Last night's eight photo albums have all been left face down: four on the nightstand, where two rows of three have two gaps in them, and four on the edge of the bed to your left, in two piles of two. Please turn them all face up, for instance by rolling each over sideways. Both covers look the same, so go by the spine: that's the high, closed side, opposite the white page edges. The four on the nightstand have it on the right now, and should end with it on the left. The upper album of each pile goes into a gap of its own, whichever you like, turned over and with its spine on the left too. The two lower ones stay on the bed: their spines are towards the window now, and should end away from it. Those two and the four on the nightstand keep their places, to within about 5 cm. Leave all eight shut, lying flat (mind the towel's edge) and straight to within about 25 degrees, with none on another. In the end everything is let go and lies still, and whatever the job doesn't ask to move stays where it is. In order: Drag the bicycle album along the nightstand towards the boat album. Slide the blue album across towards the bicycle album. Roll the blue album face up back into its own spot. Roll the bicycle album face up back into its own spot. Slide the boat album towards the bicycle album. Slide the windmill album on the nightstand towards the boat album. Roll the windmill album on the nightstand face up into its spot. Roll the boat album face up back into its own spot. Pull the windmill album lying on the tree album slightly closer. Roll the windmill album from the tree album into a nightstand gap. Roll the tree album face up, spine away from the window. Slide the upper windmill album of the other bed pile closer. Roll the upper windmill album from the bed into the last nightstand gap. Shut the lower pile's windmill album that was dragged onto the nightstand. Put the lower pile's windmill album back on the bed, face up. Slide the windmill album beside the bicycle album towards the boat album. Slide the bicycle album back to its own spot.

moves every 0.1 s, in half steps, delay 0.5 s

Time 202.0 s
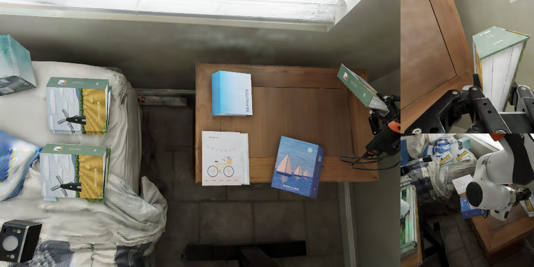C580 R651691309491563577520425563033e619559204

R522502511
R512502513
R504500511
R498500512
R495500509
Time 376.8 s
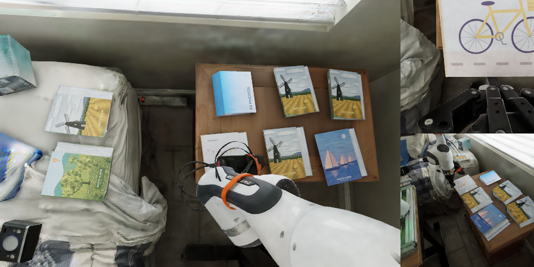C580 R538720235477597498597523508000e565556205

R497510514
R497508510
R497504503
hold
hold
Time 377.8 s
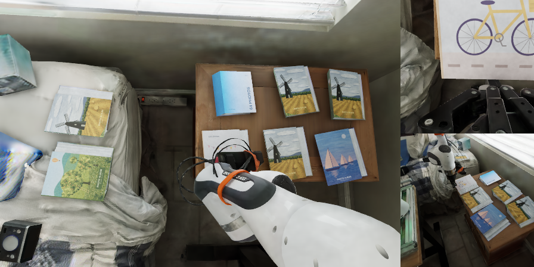C580 R538722238478598499597522508000e563558206

R499496498
R499496498
R499496498
R499496498
R499496498
R499496498
R499496498
R499496498
R499496498
R502494482500500500540
R501492465500500500540
R501466454500498500540
R506438450500496500540
R512396459501494497539
R512362465501496497530
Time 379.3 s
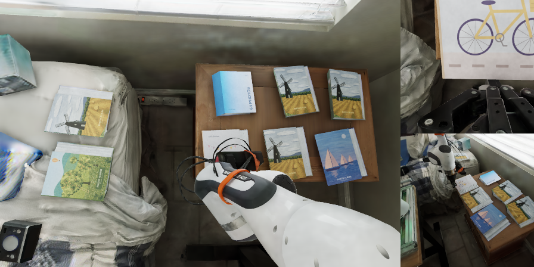C580 R538722238478597499597522506002e563557206

R510348470502496499521
R509348468502498499512
R512390470
R515432473
R517472478
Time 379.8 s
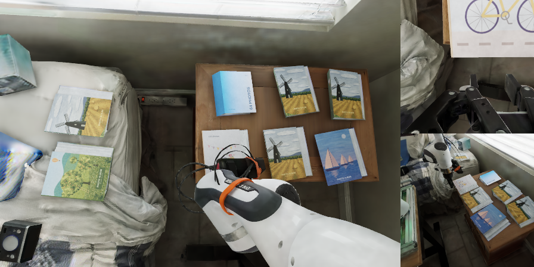C580 R537713232477597498597523506048e564549198

R516494485
R514504492
R509506496
R506504498
hold
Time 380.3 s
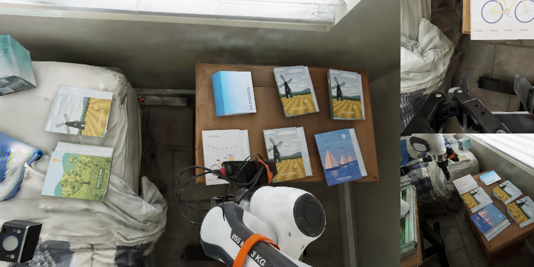C580 R536693229476597500597524506060e568535181

hold
hold
hold
hold
hold
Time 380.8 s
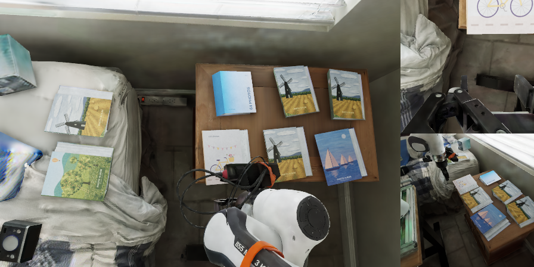C580 R538694228477597499597523507060e569534179

hold
hold
hold
hold
hold
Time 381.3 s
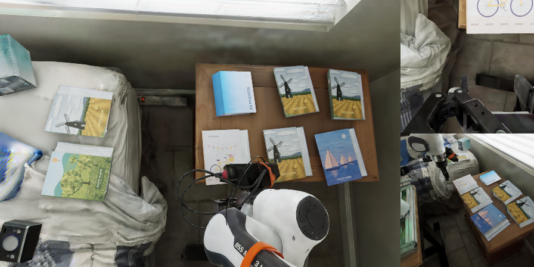C580 R538694228477597498597523507060e569534179

hold
hold
hold
hold
hold
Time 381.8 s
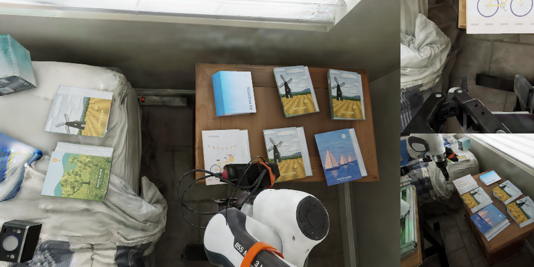C580 R538694228477597498597523507060e569534179

done
